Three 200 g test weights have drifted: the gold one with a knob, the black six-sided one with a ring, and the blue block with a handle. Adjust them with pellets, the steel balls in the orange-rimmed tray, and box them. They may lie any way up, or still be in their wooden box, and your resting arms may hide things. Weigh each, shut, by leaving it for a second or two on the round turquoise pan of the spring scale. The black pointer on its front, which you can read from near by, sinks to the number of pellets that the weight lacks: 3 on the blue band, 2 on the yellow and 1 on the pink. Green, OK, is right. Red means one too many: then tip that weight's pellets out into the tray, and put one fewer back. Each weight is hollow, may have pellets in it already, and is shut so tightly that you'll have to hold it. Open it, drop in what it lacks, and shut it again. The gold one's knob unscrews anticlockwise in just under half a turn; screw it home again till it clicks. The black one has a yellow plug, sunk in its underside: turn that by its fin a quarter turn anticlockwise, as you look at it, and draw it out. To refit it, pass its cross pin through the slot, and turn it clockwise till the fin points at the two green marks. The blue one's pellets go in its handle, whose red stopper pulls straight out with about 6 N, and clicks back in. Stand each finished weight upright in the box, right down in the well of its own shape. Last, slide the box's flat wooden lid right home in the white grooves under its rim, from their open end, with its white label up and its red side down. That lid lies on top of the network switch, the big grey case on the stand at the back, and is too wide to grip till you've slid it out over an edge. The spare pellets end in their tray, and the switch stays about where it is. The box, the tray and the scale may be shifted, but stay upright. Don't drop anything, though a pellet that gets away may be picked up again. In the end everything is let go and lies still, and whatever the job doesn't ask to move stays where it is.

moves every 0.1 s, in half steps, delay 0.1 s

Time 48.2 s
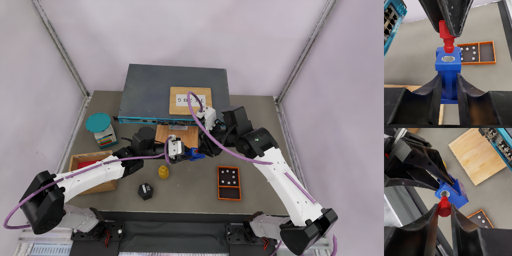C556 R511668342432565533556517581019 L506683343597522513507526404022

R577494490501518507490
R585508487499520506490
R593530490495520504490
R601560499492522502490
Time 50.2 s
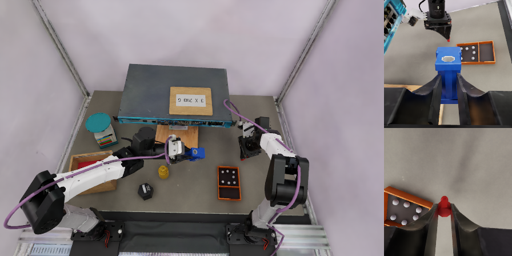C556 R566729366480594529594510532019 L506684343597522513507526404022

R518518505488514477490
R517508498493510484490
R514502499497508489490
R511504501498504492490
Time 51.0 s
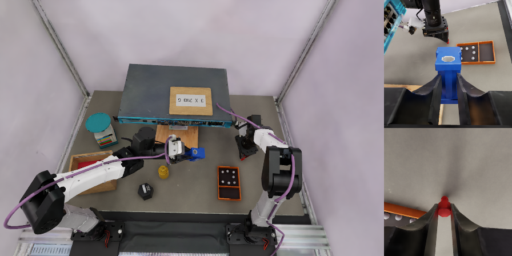C556 R568734368491596525596502527019 L506684343597522513507526404022

R506500497498502495490
R506498497498502495490
R507500495497502494490
R506500494497502494490
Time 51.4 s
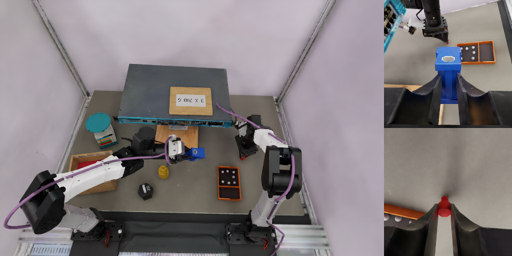C556 R568734368491596525596502527019 L506684343597522513507526404022

R503500495
R500498496
R498500495
R497498496
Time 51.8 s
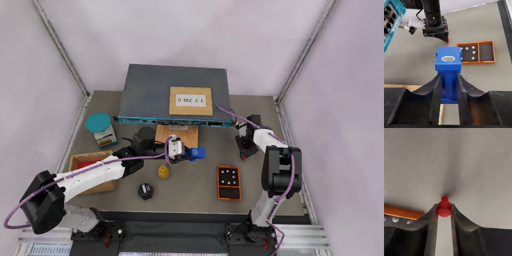C556 R569734368494597525597499526019 L506684343597522513507526404022

hold
hold
hold
hold
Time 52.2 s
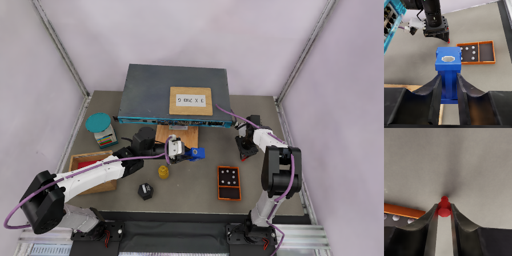C556 R568734367494597523597500526019 L506684343597522513507526404022

R500498504
R500498504
R500498504
R500498504
R500498504
R500498504
R500498504
R500498504
R500498504
R500498504
R500498504502500501520
R501498503502500501520
R501500503502500501519
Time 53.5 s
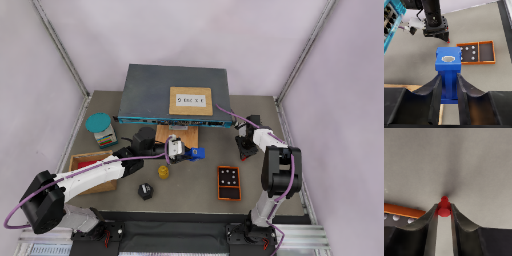C556 R568734367494597523597500526028 L506684343597522513507526404022

hold
hold
hold
hold
R502486501504500500500
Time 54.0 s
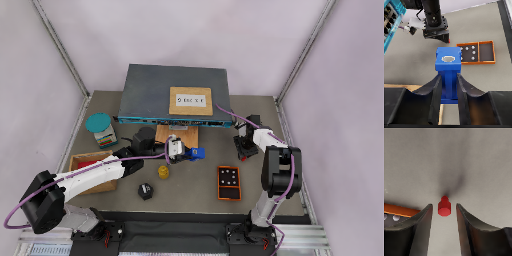C556 R568734367494597524597500526038 L506684343597522513507526404022

R500472500509500500500
R500456500512500500500
R500438500514500499500
R501428498516500500500
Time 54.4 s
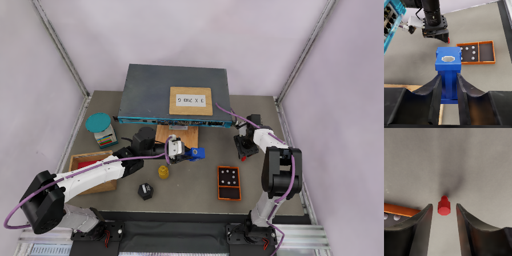C556 R569732368494596526597499526038 L506684343597522513507526404022

R501428494513500501500
R518438460517500511484
R532448431521500523484
R521468388531490531488
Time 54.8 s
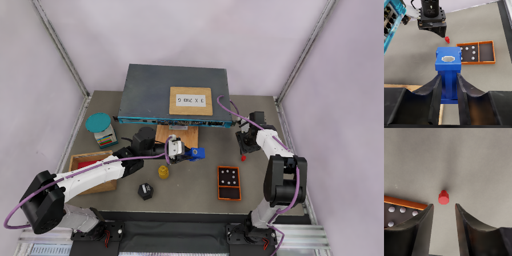C556 R569723368493593535597498525029 L506684343597522513507526404022

R503488367537478532500
R450506376539458524500
R416510396541444516500
R396530440525440496500
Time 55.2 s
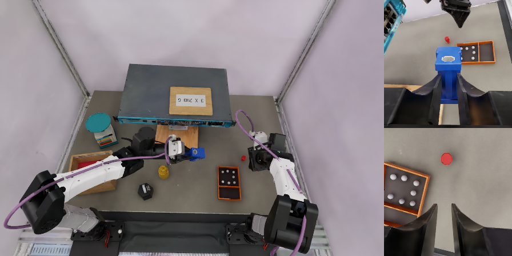C556 R572720348481585549596505529023 L506684343597522513507526404022

R390550471508442477500
R411562503487456470500
R450572516475476466500
R495554513480498475500
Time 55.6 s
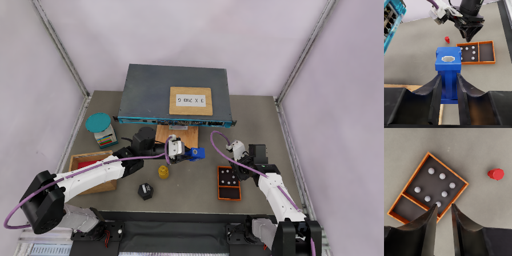C556 R553725342470585544581497559023 L506684343597522513507526404022

R510518519494506483500
R510486524508506493500
R504484521511504497500
R502488513507502499500
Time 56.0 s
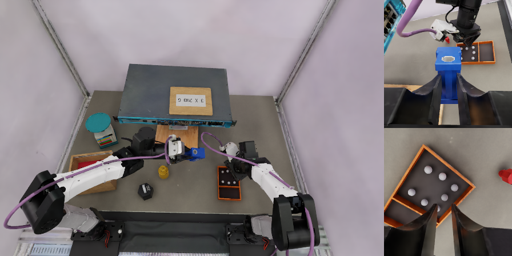C556 R554731343479591536581496559023 L506684343597522513507526404022

R501490507505502498500
R499492506
R500494504
R498496503
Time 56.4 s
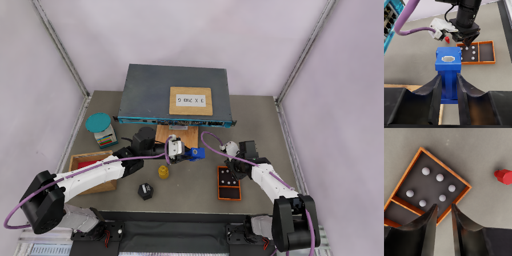C556 R554731344480590538581494558023 L506684343597522513507526404022

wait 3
R497510501496500500500
R493520501489500499500
R493522501489500499500
R497530498485500498500
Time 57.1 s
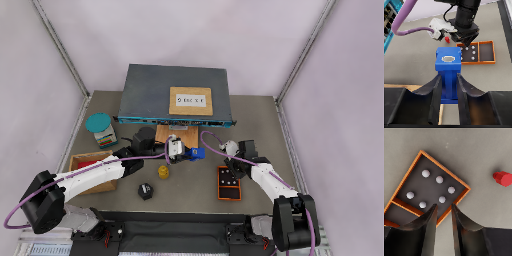C556 R554731345480590538581494558023 L506684343597522513507526404022

R500530496487500499500
R502528497487500499500
R502528497487500499500
R501526494487500499500
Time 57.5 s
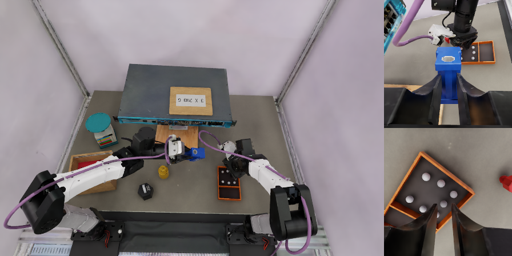C556 R553734345480592533581496559023 L506684343597522513507526404022

R501528494487500499500
R501524494487500499500
R501518494489500499500
R501512494493500501500
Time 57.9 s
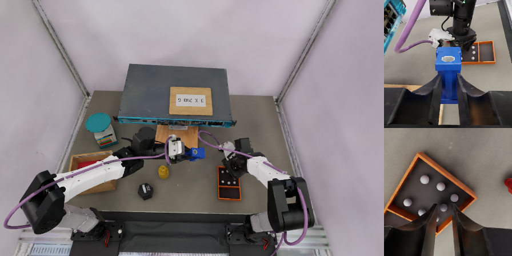C556 R553737345481594529581498559023 L506684343597522513507526404022

R502510492
R503510490494500499500
R503510490494500499500
R503510490494500499500
R503510490
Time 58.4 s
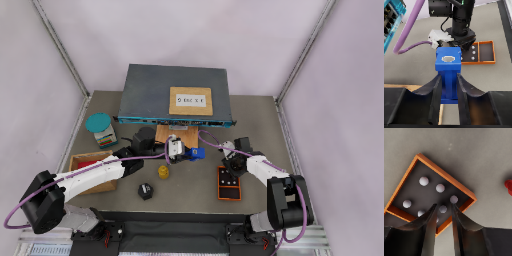C556 R553737345481594528581499559023 L506684343597522513507526404022

R502506492
R501504494
R501502494
R501502494
R501502494
R501502494
R501502494
R500502496
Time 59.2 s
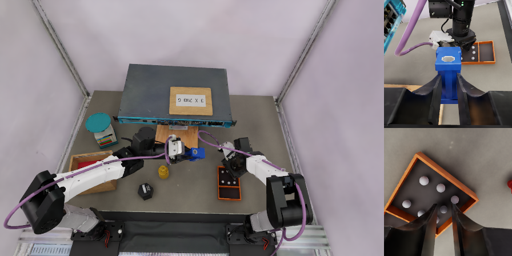C556 R553738345481595527581500559023 L506684343597522513507526404022

R500502496
hold
hold
R501502498500502500485
R501502498500502500485
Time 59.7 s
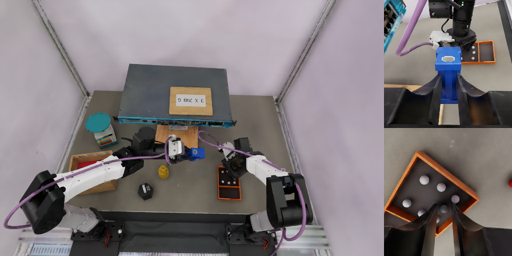C556 R553738344481595526581500559020 L506684343597522513507526404022

R501502498500500500489
hold
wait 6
R499472497514500503500
R497442496528498507500
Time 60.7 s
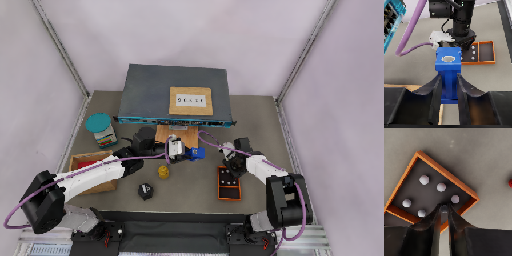C556 R553738344481595526581500559010 L506684343597522513507526404022

R484404484539488517500
R469376483545476527500
R452364480533470535500
R441366474518466537500
